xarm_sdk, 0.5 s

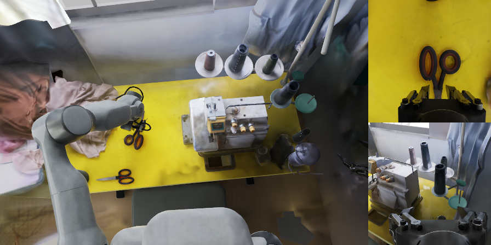R 295 -578 365, 71 39 -59, 49 -87 1, 89. L 496 171 21, -5 4 -100, 31 95 3, 35. Camera 111 -22 1324, 30 -2 -95, -5 -100 0
right.set_servo_cartesian([295.3, -577.6, 365.1, 178.9, -54.1, 30.1])
right.set_gripper_position(850)
left.set_servo_cartesian([495.7, 171.3, 21.0, 178.5, -3.4, 162.3])
left.set_gripper_position(333)

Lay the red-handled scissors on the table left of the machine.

left.set_servo_cartesian([496.7, 173.0, 11.7, 178.1, -3.7, 162.2])
left.set_gripper_position(0)
